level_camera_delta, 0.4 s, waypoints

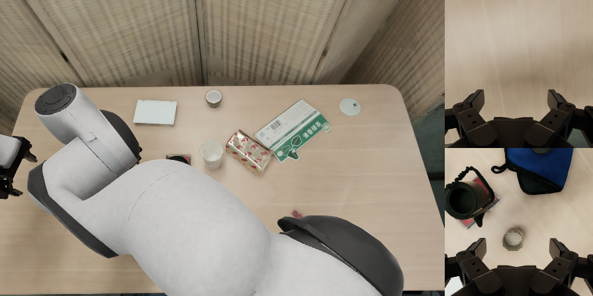R -264 705 263, 1 100 -2, -66 0 -75, 85. L -522 714 258, 0 100 0, -14 0 -99, 85. Camera 878, 0 90 43, 100 0 0

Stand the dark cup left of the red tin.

R501500500502501501501 L500500499500500500501
